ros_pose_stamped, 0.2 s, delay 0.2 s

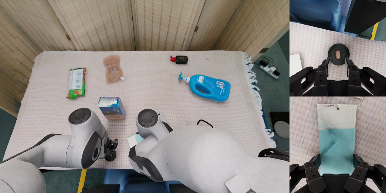R 337 -33 27, -1 0 -100, -92 -39 1, 64. L 261 163 80, -24 -4 -97, -19 98 0, 29. Camera 196 -33 857, 41 2 -91, -1 -100 -2
right_pose: {position: {x: 0.3372, y: -0.0332, z: 0.0271}, orientation: {x: 0.833, y: -0.554, z: -0.003, w: 0.003}}
right_gripper: {position: 0.0643}
left_pose: {position: {x: 0.2611, y: 0.1631, z: 0.0795}, orientation: {x: 0.095, y: -0.988, z: 0.010, w: 0.121}}
left_gripper: {position: 0.0293}

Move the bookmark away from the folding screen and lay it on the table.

right_pose: {position: {x: 0.3134, y: -0.0335, z: 0.0243}, orientation: {x: 0.828, y: -0.561, z: 0.000, w: 0.000}}
right_gripper: {position: 0.0244}
left_pose: {position: {x: 0.2611, y: 0.1631, z: 0.0794}, orientation: {x: 0.095, y: -0.988, z: 0.010, w: 0.121}}
left_gripper: {position: 0.0298}
